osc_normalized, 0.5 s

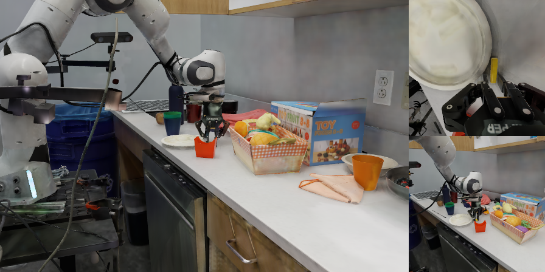R 623 160 14, -3 -1 -100, 99 -16 -3, 27. Camera 90 -1118 372, 36 91 -23, 93 -37 0

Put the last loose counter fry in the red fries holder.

[0.001, -0.002, 0.005, 0.007, -0.002, 0.003, 0.45]
